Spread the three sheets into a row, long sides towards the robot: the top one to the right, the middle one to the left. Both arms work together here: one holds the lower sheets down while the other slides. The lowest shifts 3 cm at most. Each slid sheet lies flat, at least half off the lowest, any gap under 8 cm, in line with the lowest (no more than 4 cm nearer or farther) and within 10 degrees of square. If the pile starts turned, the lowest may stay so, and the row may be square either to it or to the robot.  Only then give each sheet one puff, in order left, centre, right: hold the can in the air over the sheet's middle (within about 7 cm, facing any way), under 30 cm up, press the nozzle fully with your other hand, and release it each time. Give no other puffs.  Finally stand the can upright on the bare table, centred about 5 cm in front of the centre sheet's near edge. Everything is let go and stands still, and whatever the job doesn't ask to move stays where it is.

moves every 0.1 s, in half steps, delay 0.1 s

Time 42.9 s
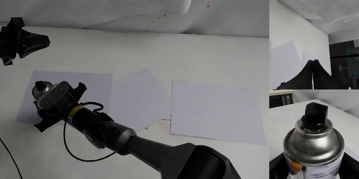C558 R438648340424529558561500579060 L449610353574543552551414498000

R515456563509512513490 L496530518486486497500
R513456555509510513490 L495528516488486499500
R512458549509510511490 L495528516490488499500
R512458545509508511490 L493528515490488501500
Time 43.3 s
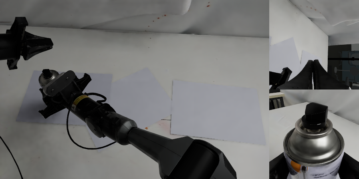C558 R440648349427527563565500576060 L449613354574544552548412506000

R511458539509508511490 L493526515492488501500
R509458533509506511490 L493522515494490501500
R509456529509506509490 L493520513496490502500
R508456527509506509490 L493518513496490502500
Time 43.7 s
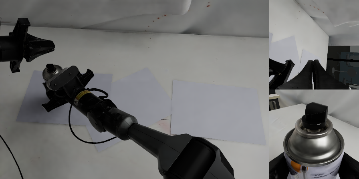C558 R441648353428526565567500574060 L450616354573545551546412511000

R508456527509506511490 L493518513496490502500
R509456529509506511490 L493518515496490502500
R508456523507506509490 L493516513496492502500
R506454520507504509490 L493514513498492504500
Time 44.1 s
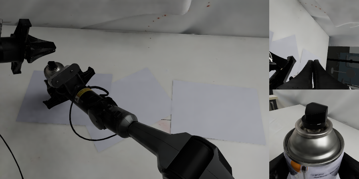C558 R442648356429525566568500573060 L450617354573545550545412514000

R505454514507504509490 L491512513500492504500
R505456512509504509490 L491510511500492504500
R505458512509504509490 L491510511500492504500
R505456510509502509490 L491510511500492504500
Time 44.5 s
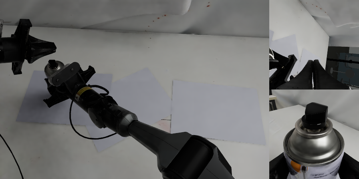C558 R442648356429525566569500573060 L450617355573546551545412515000

R503460510507502509490 L493508509500494504500
R503464508505502508490 L497504506
R502470504504502506490
R500480500
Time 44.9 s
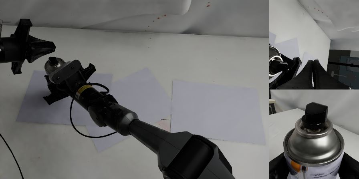C558 R442644357429521567569500572060 L449618356571546553546412516000

R500488500
hold
hold
hold
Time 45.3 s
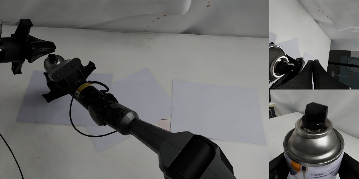C558 R442643358429520568569501572060 L449618356571547553546413516000

hold
L502520500
L504540500
L504536500
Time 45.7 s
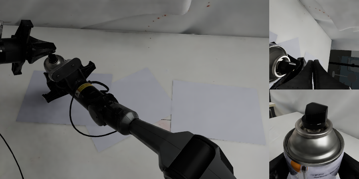C558 R442643358430520568570500572060 L449621355571548552547413516000

L500534502
L498528504
L498528504
L496528504
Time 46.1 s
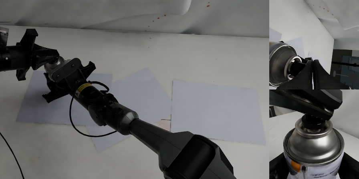C558 R442644357429521568569501572060 L450625356571546552546412515000

L494530504
R500494502 L494532504
R500492502 L492534503
R500490502 L492536503
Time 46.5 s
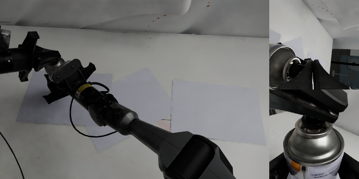C558 R442645357430522567569501572060 L450627356572545553545412513000

R500488500 L492538503
R500486502 L490534501
R500484502 L490532501
R500484502 L490530501496498502500
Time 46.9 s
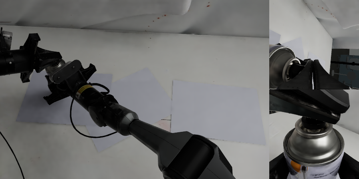C558 R443646357430523567569501572060 L450628356573544553545411512000

R500484500 L490530501494498502500
R500484500 L490530501494496502500
R500486502 L490530501494496502500
R500486502 L492526501494498502500
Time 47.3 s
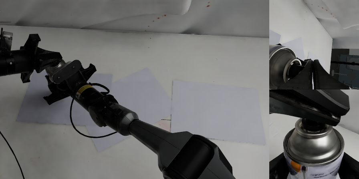C558 R443646357430523567569501572060 L450629356573544553545411513000

R500486502 L492520501
R500484500 L494516501
R498482500 L494512501
R498482502 L494510501
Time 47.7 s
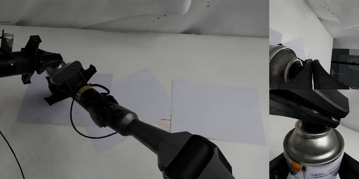C558 R443647357430524567569501572060 L450630356573544552544411513000

R500482502 L494508501
R500482502 L494508501
R498484500 L494508501
R498484502 L494508501
R500486502 L494508501
R500486502 L494508501
R498488500 L494508501
R498488500 L494508501
R500488502 L494508501
R500488502 L494508501
R500490502 L494508501
R500490500 L494508501
R500490500 L494508501
R500492500 L494508501
R500492502 L494508501
R500492500 L494508501
R500492500 L494508501
R500494500 L494510501
R500494500 L494510501
R500494500 L494510501
R500496500 L494510501
R500496500 L494510501
R500496500 L494510501
L494510501
L494510501
L492510501
L494510501
L496480496
L498450494
L499428492
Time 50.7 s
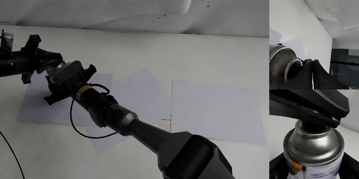C558 R442645357430521568570501572060 L450627356573544552544411514000

R500512500 L501418492
R502532500496500494490 L503416490
R528550502491502489490 L528432494504506504500
R554562503487506485490 L554444495506514501500
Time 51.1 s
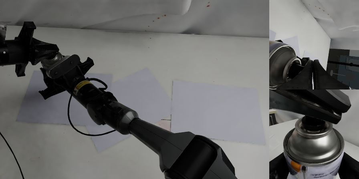C558 R443636357429514569570500572060 L452618356572548551546413517000

R581568503483508483490 L576452496508520499500
R593574504481510484490 L590454494510522497500
R595582502481510484490 L590460492508522495500
R594586498481510486490 L591466488506524496500
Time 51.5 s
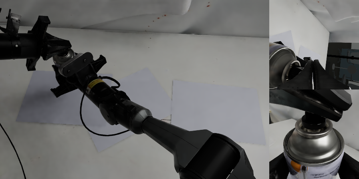C558 R457634358433516573573498568060 L465616355577547544548413511000

R596586494479510486490 L593468486503524494500
R596586492479510486490 L591468484503524494500
R595586488479510488490 L593474480501522494500
R595584484479510488490 L590478476501522494500
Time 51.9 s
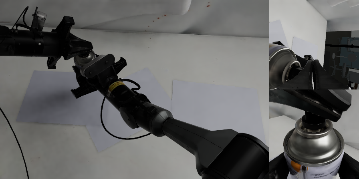C558 R471635356437518576577498564060 L479617354581547534548413506000

R589582484479510490490 L584480475499522494500
R567580488481508490490 L561476481499516494500
R557576487481506492490 L550478480499514494500
R551574486481506492490 L548480478499512494500
